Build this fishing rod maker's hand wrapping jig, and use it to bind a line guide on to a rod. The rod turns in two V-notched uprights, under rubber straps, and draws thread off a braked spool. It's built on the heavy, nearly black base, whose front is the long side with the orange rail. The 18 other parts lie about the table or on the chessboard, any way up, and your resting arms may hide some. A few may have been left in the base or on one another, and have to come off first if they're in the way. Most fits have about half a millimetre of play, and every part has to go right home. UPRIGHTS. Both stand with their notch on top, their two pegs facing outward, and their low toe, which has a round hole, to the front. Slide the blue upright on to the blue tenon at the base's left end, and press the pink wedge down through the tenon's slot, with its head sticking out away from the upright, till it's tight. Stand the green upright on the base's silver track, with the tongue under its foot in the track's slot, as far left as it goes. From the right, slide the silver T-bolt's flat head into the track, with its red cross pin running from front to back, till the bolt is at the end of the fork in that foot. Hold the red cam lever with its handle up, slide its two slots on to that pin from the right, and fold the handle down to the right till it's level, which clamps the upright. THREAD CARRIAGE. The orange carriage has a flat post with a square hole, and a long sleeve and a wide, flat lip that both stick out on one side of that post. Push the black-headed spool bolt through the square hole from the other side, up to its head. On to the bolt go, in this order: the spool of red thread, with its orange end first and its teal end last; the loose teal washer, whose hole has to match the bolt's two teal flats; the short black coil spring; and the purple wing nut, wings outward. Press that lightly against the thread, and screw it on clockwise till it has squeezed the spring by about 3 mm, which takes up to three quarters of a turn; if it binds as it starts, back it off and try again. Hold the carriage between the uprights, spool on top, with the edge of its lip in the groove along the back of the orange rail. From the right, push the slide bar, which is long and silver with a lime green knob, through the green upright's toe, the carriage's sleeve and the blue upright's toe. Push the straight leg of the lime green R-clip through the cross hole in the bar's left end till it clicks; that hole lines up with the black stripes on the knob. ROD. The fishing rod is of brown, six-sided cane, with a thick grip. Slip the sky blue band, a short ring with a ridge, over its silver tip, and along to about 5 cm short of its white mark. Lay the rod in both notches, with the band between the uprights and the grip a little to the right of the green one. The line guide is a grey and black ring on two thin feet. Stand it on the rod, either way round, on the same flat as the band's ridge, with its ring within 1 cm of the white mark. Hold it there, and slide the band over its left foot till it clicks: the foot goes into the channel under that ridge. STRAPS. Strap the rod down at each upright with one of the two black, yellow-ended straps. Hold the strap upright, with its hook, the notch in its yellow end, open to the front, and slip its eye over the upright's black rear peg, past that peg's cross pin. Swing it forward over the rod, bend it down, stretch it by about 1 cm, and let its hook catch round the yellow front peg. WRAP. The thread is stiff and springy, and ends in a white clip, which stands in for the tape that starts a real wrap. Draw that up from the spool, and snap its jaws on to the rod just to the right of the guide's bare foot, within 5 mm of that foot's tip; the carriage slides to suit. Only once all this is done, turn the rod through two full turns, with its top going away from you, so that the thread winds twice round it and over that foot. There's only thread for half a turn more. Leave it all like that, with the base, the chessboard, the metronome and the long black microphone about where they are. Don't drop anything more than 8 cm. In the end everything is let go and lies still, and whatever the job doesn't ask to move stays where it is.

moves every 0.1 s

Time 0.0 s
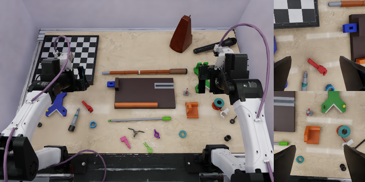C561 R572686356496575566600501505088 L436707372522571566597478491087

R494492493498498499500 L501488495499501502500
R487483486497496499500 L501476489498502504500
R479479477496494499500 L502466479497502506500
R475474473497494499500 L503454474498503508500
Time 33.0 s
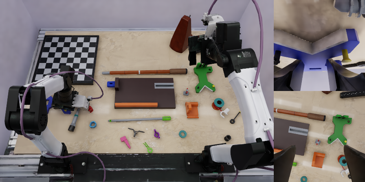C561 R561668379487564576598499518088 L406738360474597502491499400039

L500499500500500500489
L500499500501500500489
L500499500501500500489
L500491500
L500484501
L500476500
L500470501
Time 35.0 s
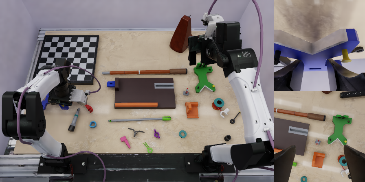C561 R561668379487564576598499518088 L406725362479598503492501400040

L518461504498500477490
L527469501496501473490
L533478498494502471490
L539486499493502470490
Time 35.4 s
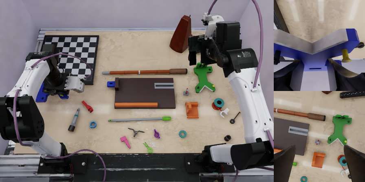C561 R561668379487564576598499518088 L411712366501600506493506400040

L542491501492502469490
L545497505492501468490
L546500507492501467490
L547500509492500467490
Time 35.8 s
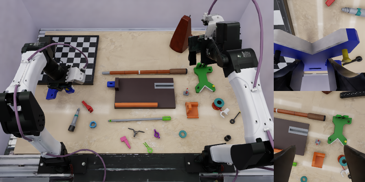C561 R561668379487564576598499518088 L421708369526596503494504400040

L548499511493500467490
L548498513494500466490
L548499512495500466490
L547498513495499465490
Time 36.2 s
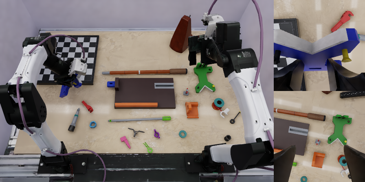C561 R561668379487564576598499518088 L430707373547588500494503400040

L546498514495499465490
L546499515496499464490
L547500515496500464490
L546502514496499464490
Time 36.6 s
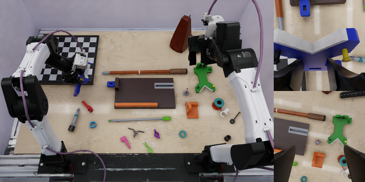C561 R561668379487564576598499518088 L442707377571570497496500400040

L545503516497499464490
L543507516498499465490
L540509514499499467490
L535511510499499470490
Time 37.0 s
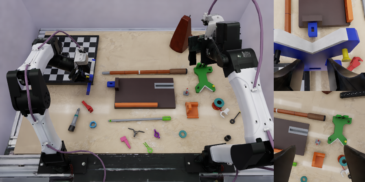C561 R561668379487564576598499518088 L450709382586551497497500400040

L529512505498499475490
L525512503498499479490
L522511501498499482490
L521511500497500484490
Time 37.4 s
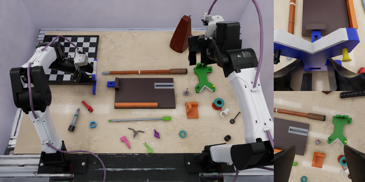C561 R561668379487564576598499518088 L453712383592540499498501400040

L520511499497500485490
L519512498496500485490
L519512497497500485490
L517510497496500487490
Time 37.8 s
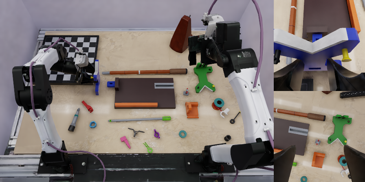C561 R561668379487564576598499518088 L455715384594535499498501400040

L516508496496500488490
L514505496496500490490
L513504495496500490490
L512505495496500491490
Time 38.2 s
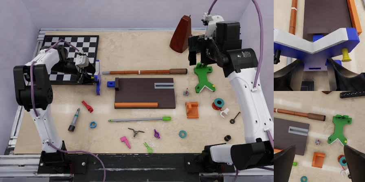C561 R561668379487564576598499518088 L456715384594533499498502400040

L512505495496500491490
L511504495496500492490
L508501497498499493490
L504497500500499495490
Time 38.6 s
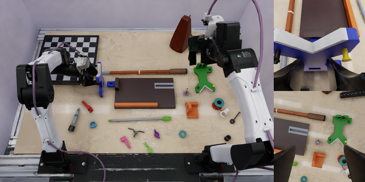C561 R561668379487564576598499518088 L458717383596527497498498400040

L502497501
L500497502
L499498501
hold
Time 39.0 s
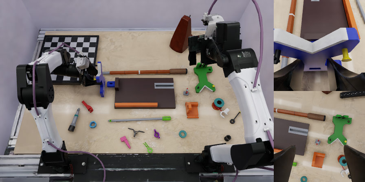C561 R561668379487564576598499518088 L459717383597525498498499400040

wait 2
L502499500
L505500500
L508500500
L510500498
L508498498
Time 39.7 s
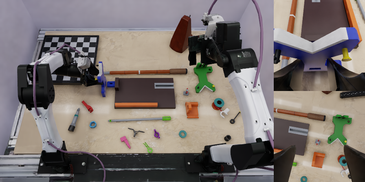C561 R561668379487564576598499518088 L461717383597524498499499400040

L506499498
L504499498
L502499497
L501499497
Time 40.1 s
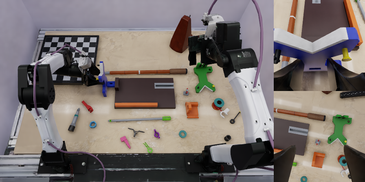C561 R561668379487564576598499518088 L461717384597523499499498400040

L501499497
L501499497
L500499498
L499499499
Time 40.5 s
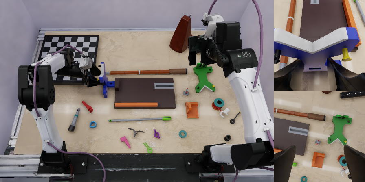C561 R561668379487564576598499518088 L462717383597524498498498400040

L497499501
L497499501
L498499501
L498499501
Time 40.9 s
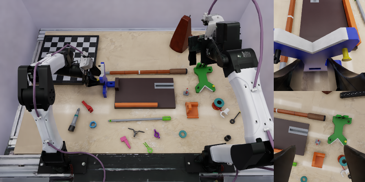C561 R561668379487564576598499518088 L462717382597525498498498400040

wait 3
L499499501500499498490
L498499501500497496490
L501499501500499495490
L503500502500501495490
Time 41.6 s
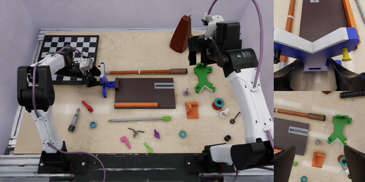C561 R561668379487564576598499518088 L462717382597525498498499400040

L505499503500502497490
L507499504499502499490
L508501503499500499490
L508503502498497499490
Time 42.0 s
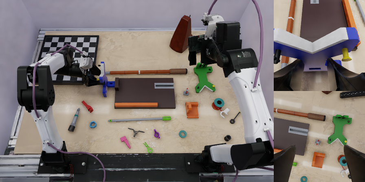C561 R561668379487564576598499518088 L463716382597525498498499400040

L507504502499497497490
L505503502499498495490
L507500505500501495490
L510501504499504496490
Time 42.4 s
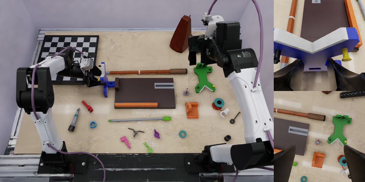C561 R561668379487564576598499518088 L463717382597526500500500400040

L512500503499503498490
L513500502498502499490
L511500502499501497490
L507500502499500496490
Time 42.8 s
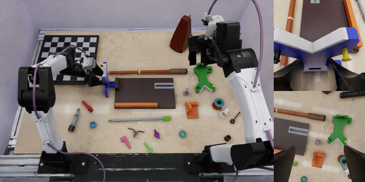C561 R561668379487564576598499518088 L465717383596527498499498400040

L504500502500499495490
L503500502500499495490
L503499501500500496490
L503499502500500496490
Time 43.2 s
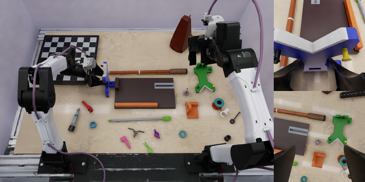C561 R561668379487564576598499518088 L465717383597526499499498400040

L503499501500500496490
L503499502500500496490
L503500501500500496490
L502499501500500497490
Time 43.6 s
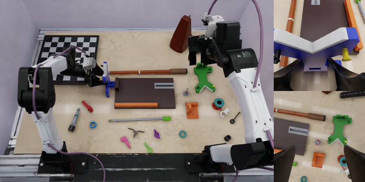C561 R561668379487564576598499518088 L465717383597525499500498400040

L502500501
hold
hold
L501499500
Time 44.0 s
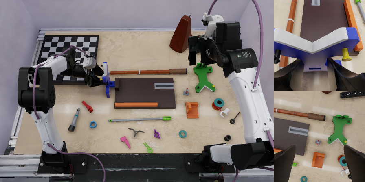C561 R561668379487564576598499518088 L465717383597524499500497400040

L501498500501498498490
L502499500501501496490
L503498500501503496490
L506499500501504501490
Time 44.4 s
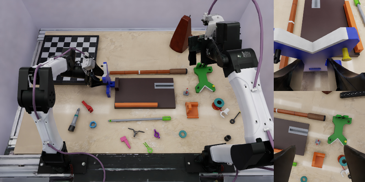C561 R561668379487564576598499518088 L466717383598521499499498400040

L509499500500505504490
L510499500500501505490
L511499500500499505490
L508499500500498502490
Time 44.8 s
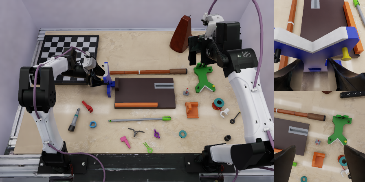C561 R561668379487564576598499518088 L467717383598521499499498400040

L506499500500499499490
L508499500500502500490
L507499500500505502490
L509500500500503505490
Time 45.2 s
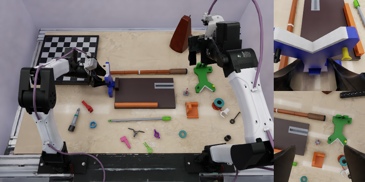C561 R561668379487564576598499518088 L468717383598520498498498400040

L511499500500502507490
L508499500501500505490
L506499500501500503490
L505499499
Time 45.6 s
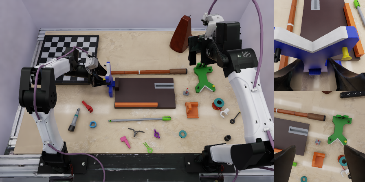C561 R561668379487564576598499518088 L469717383598521498499497400040

L505499499
L505499499
L505499499
L505499499
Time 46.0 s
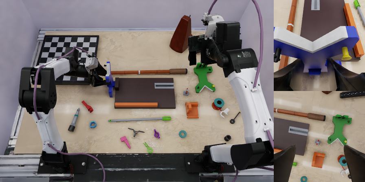C561 R561668379487564576598499518088 L469717383598521498499497400040

L505499499
L504499499
L503499499
L497499500
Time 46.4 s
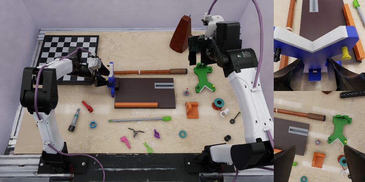C561 R561668379487564576598499518088 L472717382598522496496500400040

L493500501498497501490
L493500500498498501490
L494500500
L495499500
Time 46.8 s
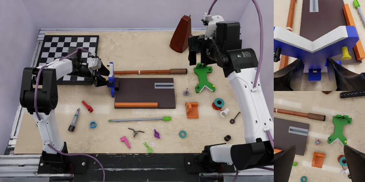C561 R561668379487564576598499518088 L472717382598522496496500400040

L496499500
L499499500499498499490
L502499500499497497490
L502499500499497497490
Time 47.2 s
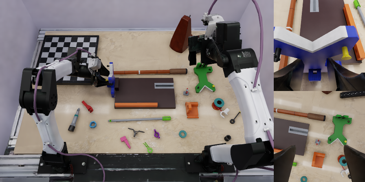C561 R561668379487564576598499518088 L472717382598522498498500400040

L502499501499499497490
L503499503499502496490
L505499502500503499490
L507499502500504501490
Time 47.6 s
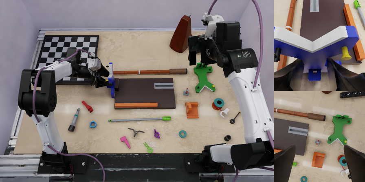C561 R561668379487564576598499518088 L472717382598522498499499400040

L507500504500502501490
L508500505501500500490
L506499505
L505499505501501496490
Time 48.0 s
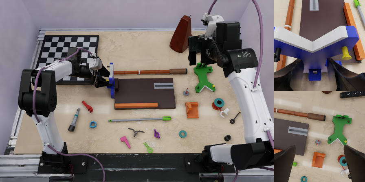C561 R561668379487564576598499518088 L472717381597525498499498400040

L504499506501501496490
L505499505501501497490
L505499505501501497490
L505499505501501497490
L505499505501501497490
L505499505501501497490
L505499505501501497490
L504499504501501497490
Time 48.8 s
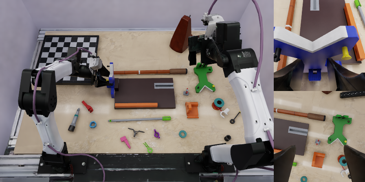C561 R561668379487564576598499518088 L472717382597524499499498400040

L503499504501501497490
L502499503501501497490
L502499502
L502499501
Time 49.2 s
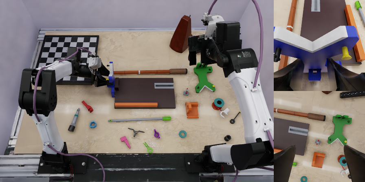C561 R561668379487564576598499518088 L472717383597522499500497400040

L502499500
L502499500
L502499500
L502499500
L502499500
L502499500
L502499500
L502499500
L501499499502500499490
L500499499502499497490
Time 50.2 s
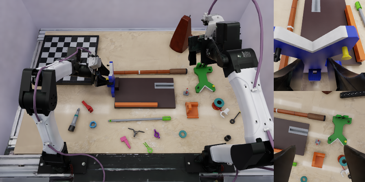C561 R561668379487564576598499518088 L472717383598521499500497400040

L500499499502501497490
L500499497502503497490
L503500497501504500490
L505500496501504503490
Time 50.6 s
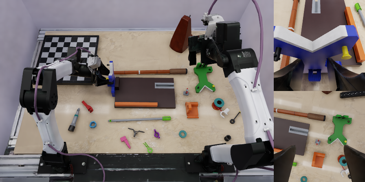C561 R561668379487564576598499518088 L472717384598519498498497400040

L505500495501501504490
L505500495501499504490
L504500495502499503490
L502500495502500502490
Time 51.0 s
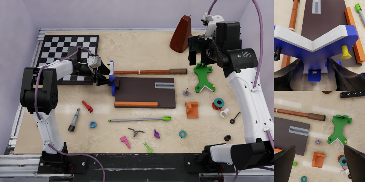C561 R561668379487564576598499518088 L473717384598519498499497400040

L502500495502500502490
L502500494502501503490
L502500494502501503490
L502500494502501503490
L502500494501501503490
L502500494
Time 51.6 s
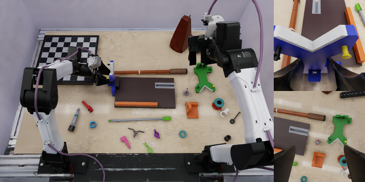C561 R561668379487564576598499518088 L473717384598519498498497400040

L502500495
L500500495
L500500496
L500500497
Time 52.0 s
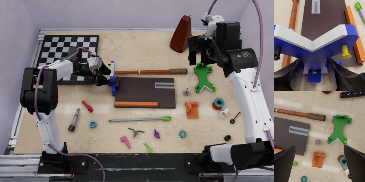C561 R561668379487564576598499518088 L473717384598520497498499400040

L500500497
L499500497
L500499498
hold
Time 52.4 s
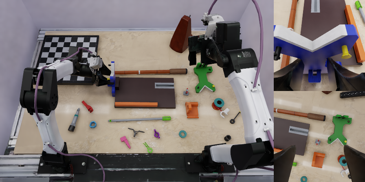C561 R561668379487564576598499518088 L473717383598522498498499400040

hold
hold
L500499499500500499524
L499499499500499499524
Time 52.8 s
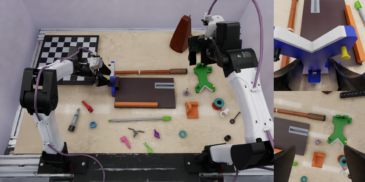C561 R561668379487564576598499518088 L474716383598522497497499400052

L499500500500499499520
L496504502
L496504503
L496504503
